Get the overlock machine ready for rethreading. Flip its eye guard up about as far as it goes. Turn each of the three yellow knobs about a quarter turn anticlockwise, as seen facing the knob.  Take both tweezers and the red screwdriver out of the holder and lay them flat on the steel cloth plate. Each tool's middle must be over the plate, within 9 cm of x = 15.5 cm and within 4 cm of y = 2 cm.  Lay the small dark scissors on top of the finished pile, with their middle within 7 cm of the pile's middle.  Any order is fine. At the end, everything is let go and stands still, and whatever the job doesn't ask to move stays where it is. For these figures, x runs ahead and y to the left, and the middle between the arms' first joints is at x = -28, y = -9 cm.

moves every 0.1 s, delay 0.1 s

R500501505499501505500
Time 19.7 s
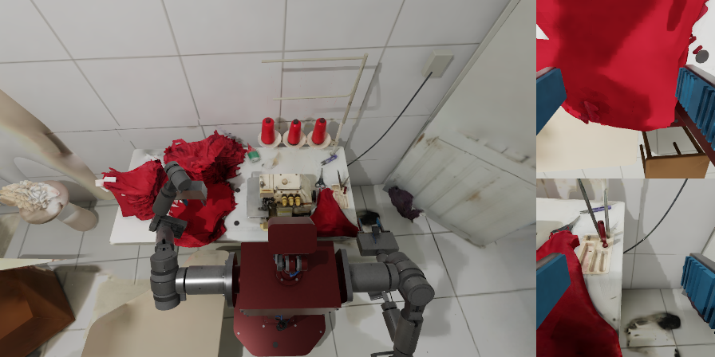C561 R604799362500536593600496501075e600764228 L413787379505600501600496497074e387758345

R499502509498502509500
R498502518496504517500
R498504525495506525500e537525530
R497504530494506530500e540527538
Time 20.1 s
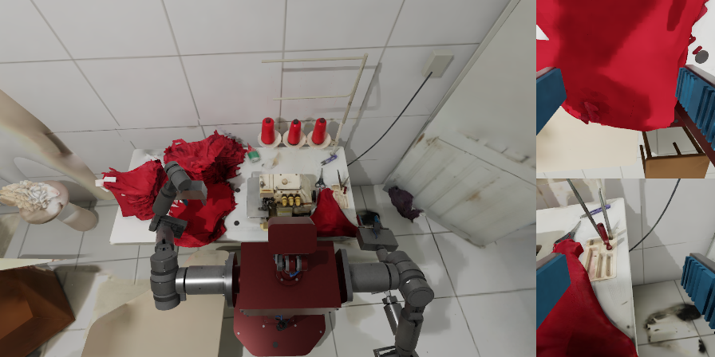C561 R604800368498540592598518495075e605770234 L413787379505600501600495497074e387758345

R498504532493507531500
R498503533492508532500
R498503532491508532500
R498503529489508532500
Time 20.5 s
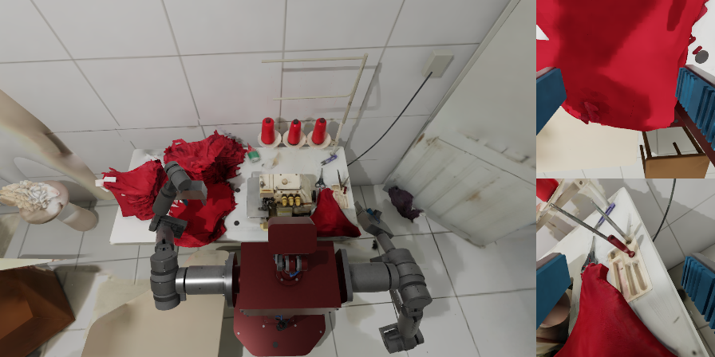C561 R602802381487546588576561479075e617781251 L413787379505600501600495497074e387758345

R498503527488508531500e522511546
R499502525486508530500e522507546
R500502524485507530500
R499502523484507530500
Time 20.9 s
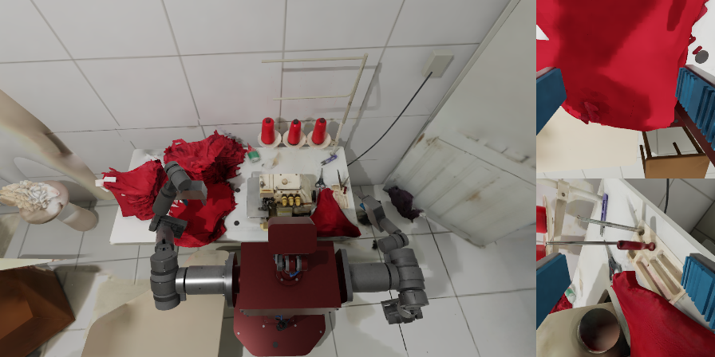C561 R600804392473554580537582457075e624786271 L413787379505600501600495497074e387758345

R499501521483507529500
R500500521482508528500
R500501521481509527500
R500501520480510526482
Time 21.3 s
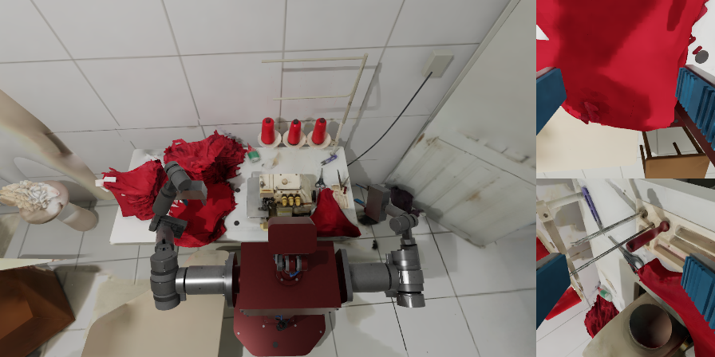C561 R599805401457559568494574433075e628786290 L413787379505600501600495497074e387758345

R500501520479510525482
R500501520477510524477
R500500519476511523482
R500500518478510521480
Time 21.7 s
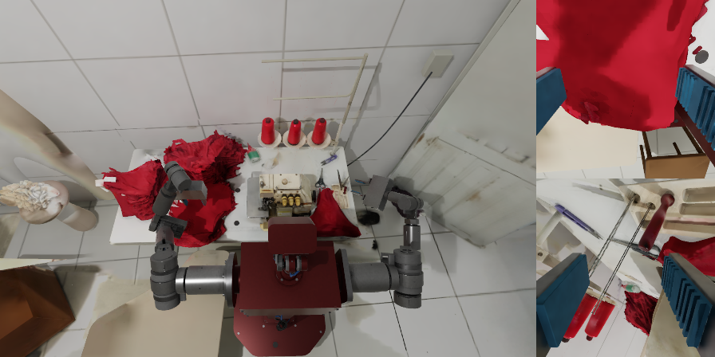C561 R598807409444561556459538417046e628783308 L413787379505600501600495497074e387758345

R501500517480509519485
R501500512486507513489
R502499508491505508493
R502500503496502504500
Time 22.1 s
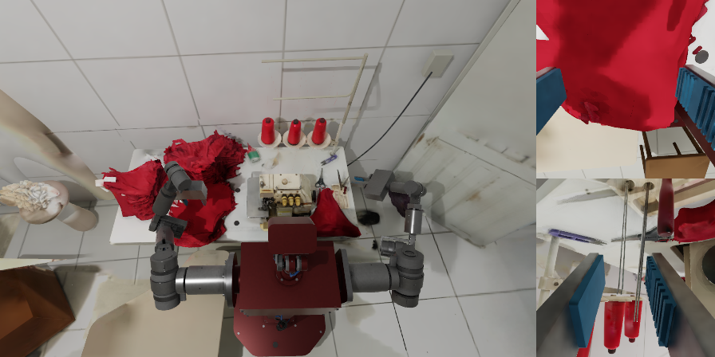C561 R599807415436560547443504418026e628778321 L413787379505600501600495497074e387758345

R503499500
R503500499
R503501499
R503501500
R503500500
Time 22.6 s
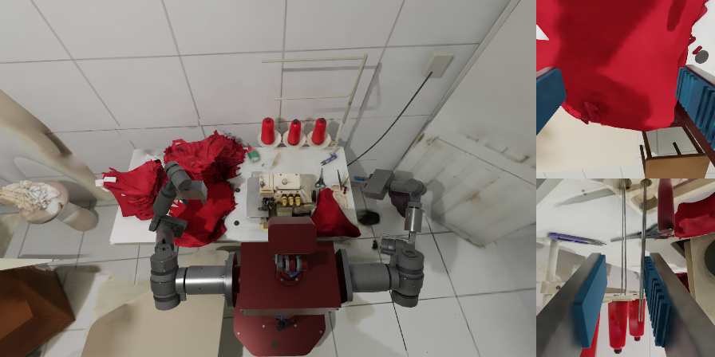C561 R598807416435560547442501418025e628777322 L413787379505600501600495497074e387758345

hold
hold
R493507505
R486514511
R484516513
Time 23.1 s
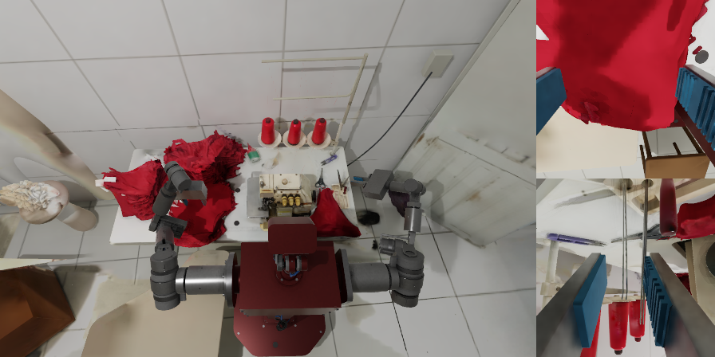C561 R597809417434559547442501418025e627778323 L413787379505600501600495497074e387758345

R484516513
R490509508500500499475
R497502502500500499475
hold
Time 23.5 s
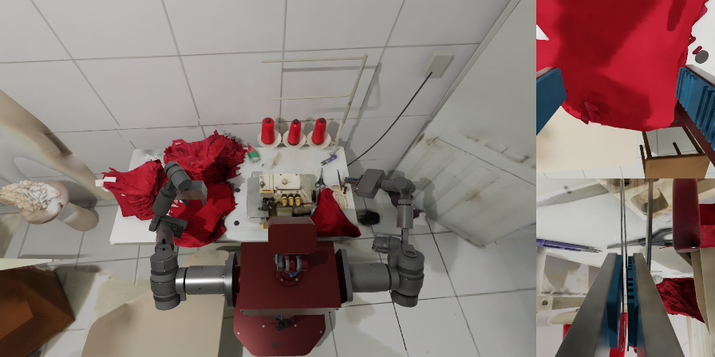C561 R591814421435560546443501418004e623778325 L413787379505600501600495497074e387758345

hold
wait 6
R500490500
R500481500
R499469499501499499497
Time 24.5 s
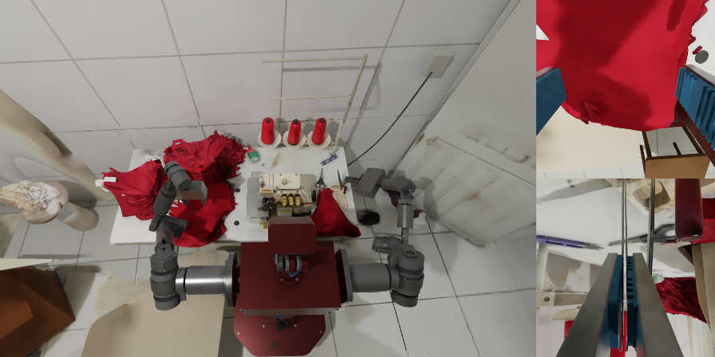C561 R591811421435560547442501418004e623778326 L413787379505600501600495497074e387758345

R498461498
R490460492504494494497
R482463486506489489497
R471467477508482481497
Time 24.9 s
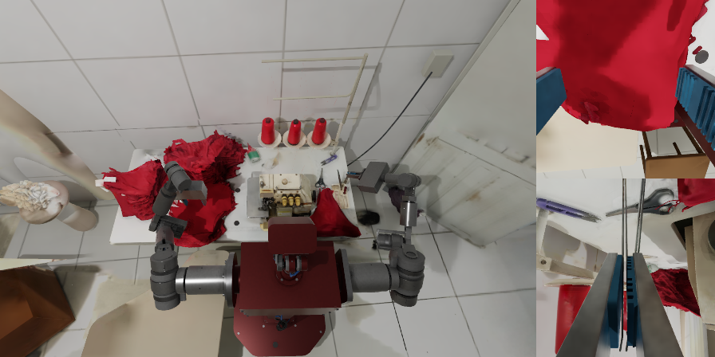C561 R589795419436562545448508415004e625775329 L413787379505600501600495497074e387758345

R462468470510476475497
R457476462509473476497
R456484457507473478497
R458494452503474481497
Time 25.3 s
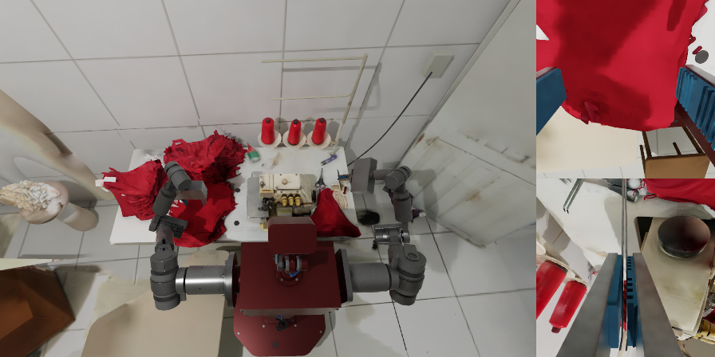C561 R573784405446577533486531406004e622770336 L413787379505600501600495497074e387758345

R458498449499475483497
R460504447496477486497
R461507447495478488497e463498512
R459506448497477489497e457499510
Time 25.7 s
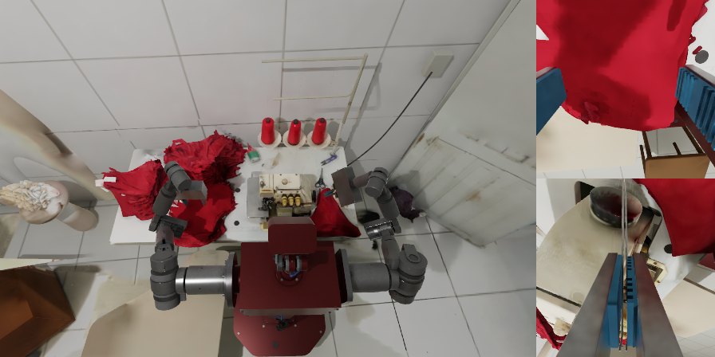C561 R556784383457589514527527408004e612766343 L413787379505600501600495497074e387758345

R456502450500475490497
R452496455507473490497
R449491459512471491497
R444488467516469494497
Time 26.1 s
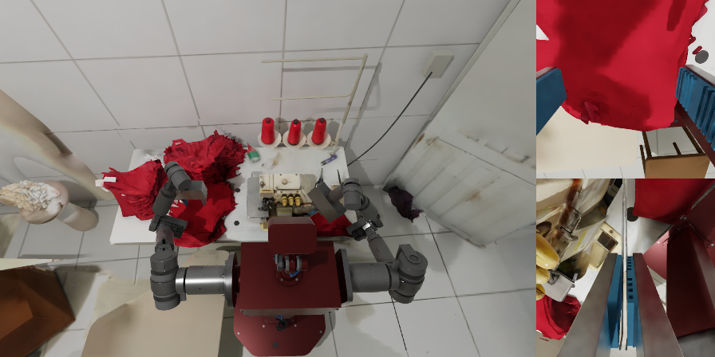C561 R536784363469595504563524426004e594763347 L413787379505600501600495497074e387758345

R441487473519468497497
R437494479518469502497
R435501484515470506497
R435509492512473510497
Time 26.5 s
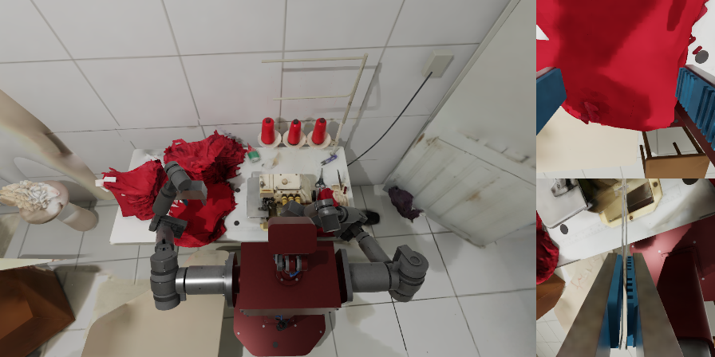C561 R511780352466593513588537471004e578758348 L413787379505600501600495497074e387758345

R436515498510475512497
R439522504510480514497
R441527510509484515497e503523483
R455528524512494509497
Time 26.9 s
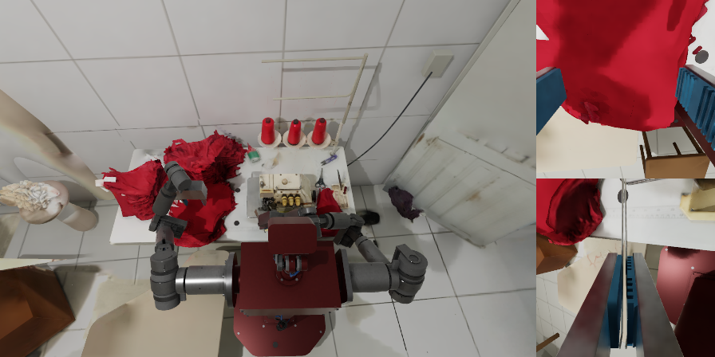C561 R483787351444582512583555509004e576762344 L413787379505600501600495497074e387758345

R468525536515504504497
R485518543517512499497
R498513545517517495497
R501510535513514495497
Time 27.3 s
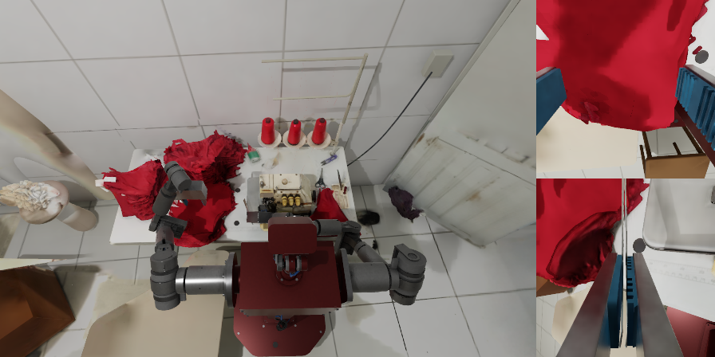C561 R473797368444575535582555514004e574767339 L413787379505600501600495497074e387758345

R501508524509509497497
R500511513505505499497
R500513508502502499497e502498503
R500508504500500499514e502496505
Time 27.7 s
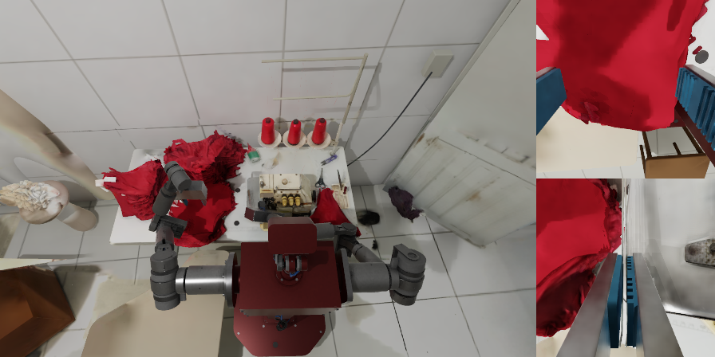C561 R473801377452572550586551510004e570767337 L413787379505600501600495497074e387758345

R501502502500500500511
hold
hold
hold
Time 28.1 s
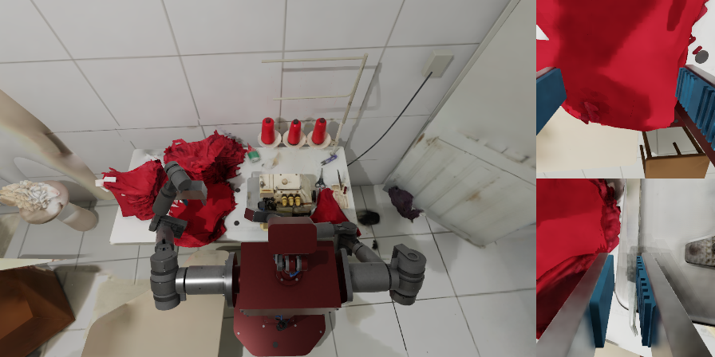C561 R473803377452572550586550509015e571766338 L413787379505600501600495497074e387758345

hold
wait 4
R499493496500499500500
R499486492499498500500
R499486480494493502500
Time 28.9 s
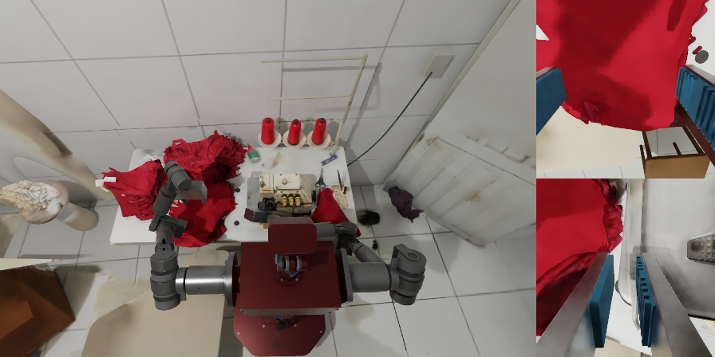C561 R473801376452572549586550510015e571766339 L413787379505600501600495497074e387758345

R498488469489487504500
R503486457484484505500
R508483447480482505500
R527477459483493498500
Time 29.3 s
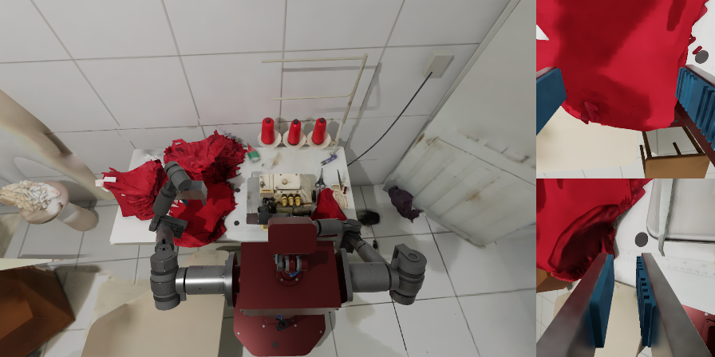C561 R473795360440576524580558517015e575765341 L413787379505600501600495497074e387758345

R544473474487505491500
R554474486490513488500
R558477493491518487500
R560482501491521487500
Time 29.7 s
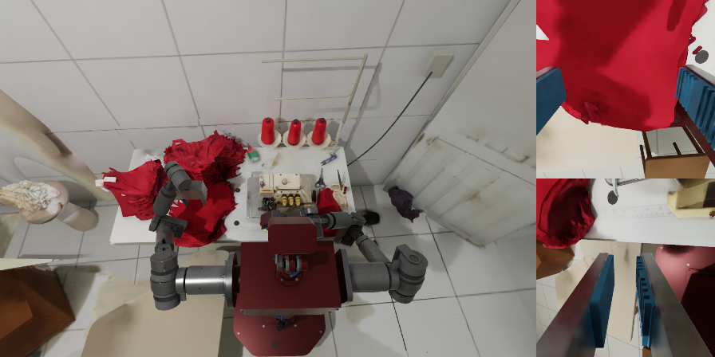C561 R493785350452587513587549497015e578760346 L413787379505600501600495497074e387758345

R561486505490524488500
R560495511487526492500e508505500
R559501516485528496500e519512498
R557509521483529500506
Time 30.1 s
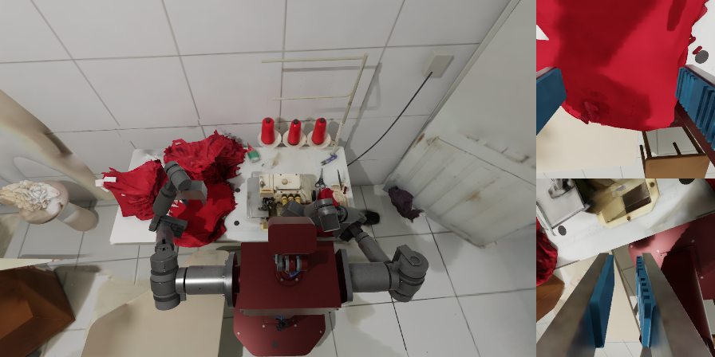C561 R518780353470595511585532458015e580758348 L413787379505600501600495497074e387758345

R555513526482529503506
R554513530484529505506
R553510532487528507500
R552507535490527507500
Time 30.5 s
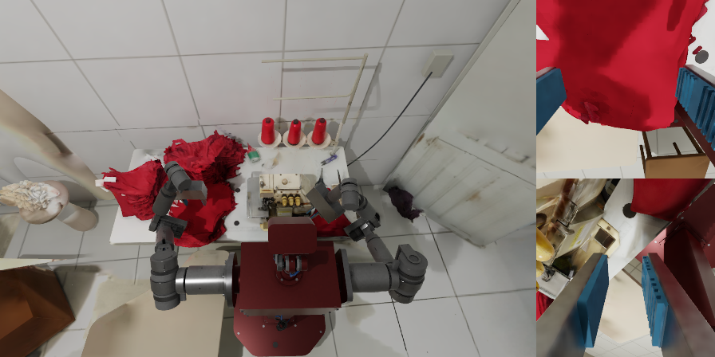C561 R541785365467595502556521420023e596764346 L413787379505600501600495497074e387758345

R550504537491527507500
R550502539493526507500
R549500540495525506500
R548500541496526506500
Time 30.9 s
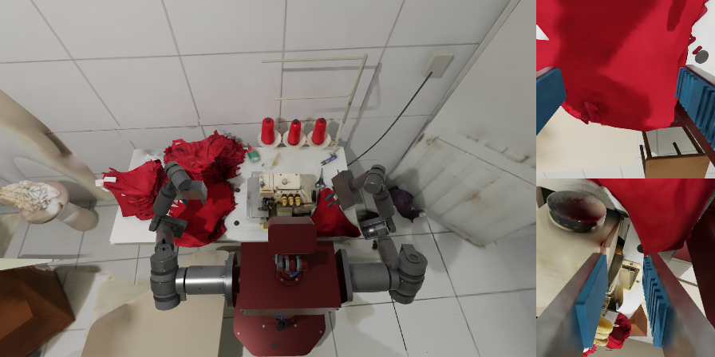C561 R562787381459591504520513403023e611766343 L413787379505600501600495497074e387758345

R546501543496526507500
R542507547496526507500
R537511550496527507500
R523517547496525507500
